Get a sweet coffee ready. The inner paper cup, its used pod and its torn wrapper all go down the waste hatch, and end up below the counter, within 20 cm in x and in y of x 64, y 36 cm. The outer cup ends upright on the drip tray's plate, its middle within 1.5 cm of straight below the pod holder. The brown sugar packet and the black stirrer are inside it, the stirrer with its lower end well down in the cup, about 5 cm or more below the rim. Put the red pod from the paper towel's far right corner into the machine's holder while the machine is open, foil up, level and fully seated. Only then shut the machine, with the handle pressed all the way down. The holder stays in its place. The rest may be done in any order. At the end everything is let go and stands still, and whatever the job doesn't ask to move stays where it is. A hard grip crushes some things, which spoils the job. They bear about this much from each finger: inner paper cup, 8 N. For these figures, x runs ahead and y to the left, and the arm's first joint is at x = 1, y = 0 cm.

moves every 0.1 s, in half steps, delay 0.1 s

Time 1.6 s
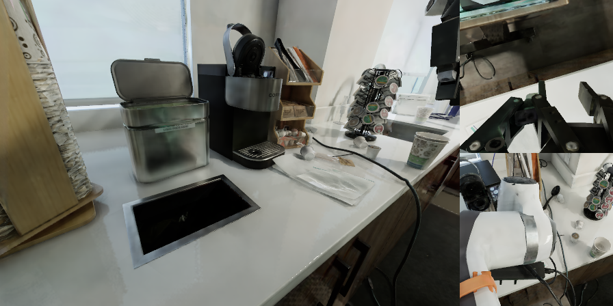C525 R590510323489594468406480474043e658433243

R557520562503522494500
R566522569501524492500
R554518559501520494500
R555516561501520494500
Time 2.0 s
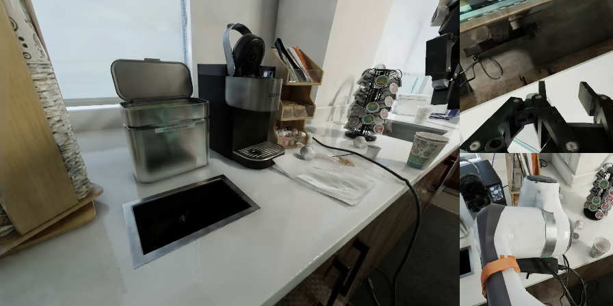C525 R598513330488594469403482482043e656432244

R559516566503520492500
R565514575503522492500
R555508565503520492500
R556508567503520492500
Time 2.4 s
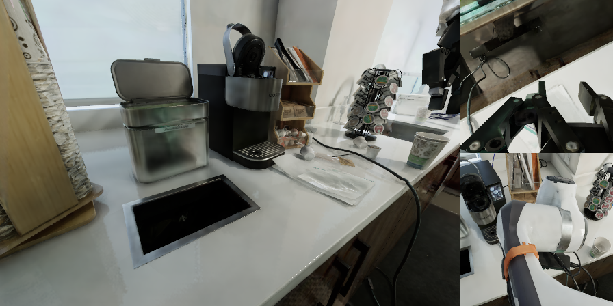C525 R606517338487595471402484491043e654431247

R560510570503522492500
R567512575503524492500
R557510564501520492500
R561510566501520492500
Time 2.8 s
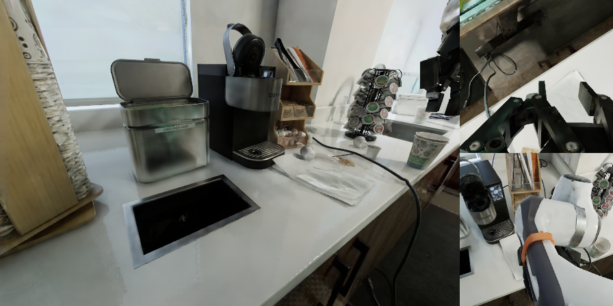C525 R614519346486595473401486501043e653430251

R562510570504520490500
R571512578504522490500
R559510566504518490500
R562510566504520490500
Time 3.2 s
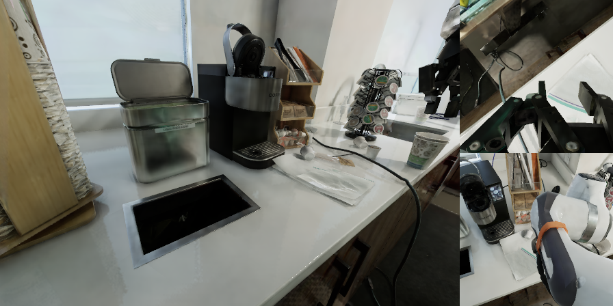C525 R623521354486596475401488510043e651429255

R564512569504520490500
R573512574505522491500
R563510562504518490500
R567510563504518490500
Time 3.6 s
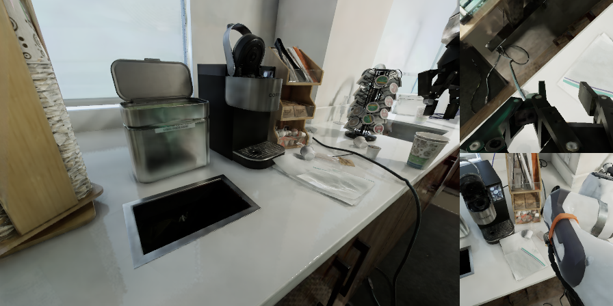C525 R633524363486597479402491520043e649429261

R569512565505520491500
R576514573506522489500
R565510561505518491500
R567510563505518491500
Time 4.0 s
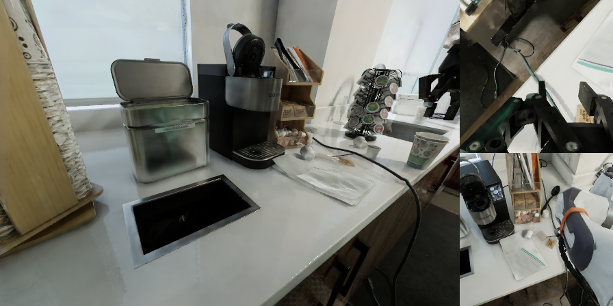C525 R640527369487597482404492527043e648429266

R571512566506518489500
R580512571508520489500
R568510559506516489500
R572512560506518489500
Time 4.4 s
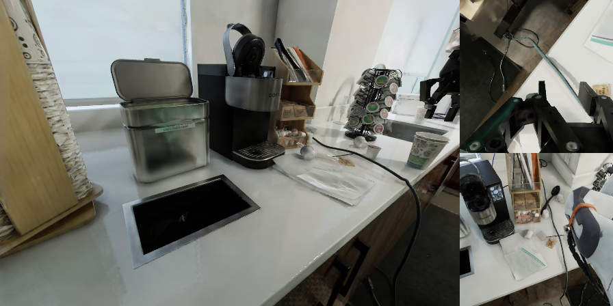C525 R650529377489598486406494534043e647429272

R573512562508518489500
R582514570508520487500
R570510557506516489500
R572510560506516489500
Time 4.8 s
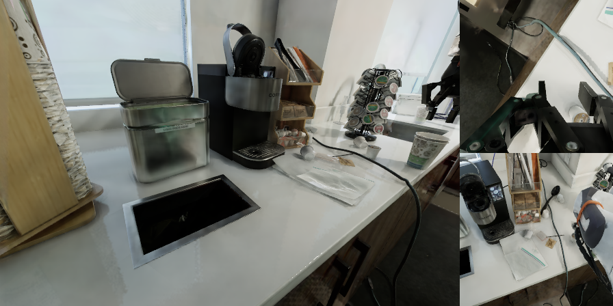C525 R659532384491599490409496541043e646430277

R573512564508518489500
R578512569508520489500
R568510559507518491500
R562510554505516493500
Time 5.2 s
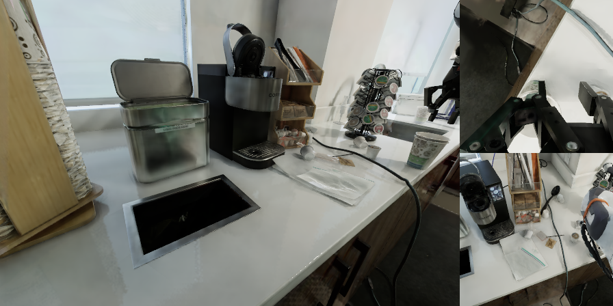C525 R669534391495600494412499548043e646431283

R551508550507514495500
R545506548507514497500
R540504543505512497500
R535502538505512497500
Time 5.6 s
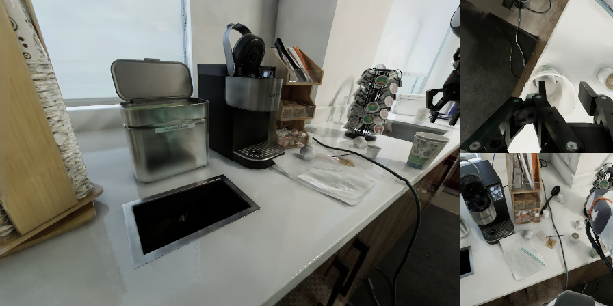C525 R676536396498600497415500553043e645433288

R529500535505510497500
R523500532504508499500
R522498530504508499500
R522498528504508499500
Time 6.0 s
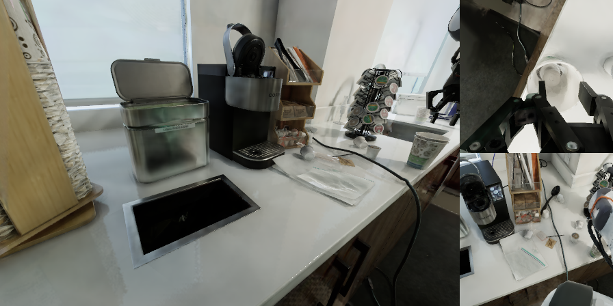C525 R680537399499600498417501555043e645434291

R524498528504508499500
R520498525504508499500
R515498523502506500500
R509496518
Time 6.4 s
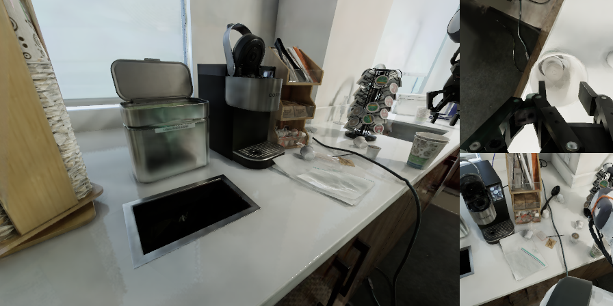C525 R682537400500600499418501557043e645434293

R508496515
R506494513
R506494513
R506494511
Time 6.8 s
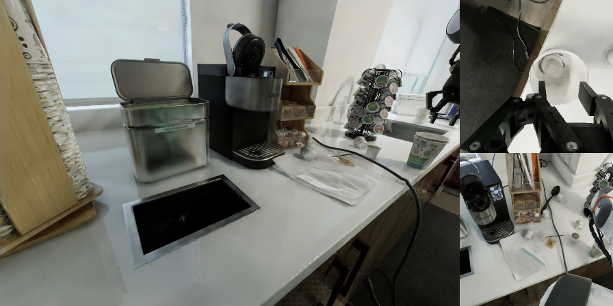C525 R682537401500600499418500557043e645435294

R505496507
hold
hold
R496500497
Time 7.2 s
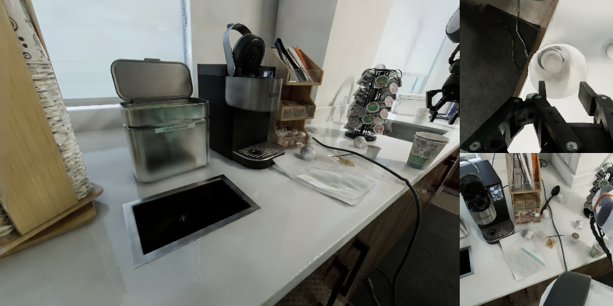C525 R683537403500600500419500558043e645435295

R497500495
R497498495
R497498495
R497498495
hold
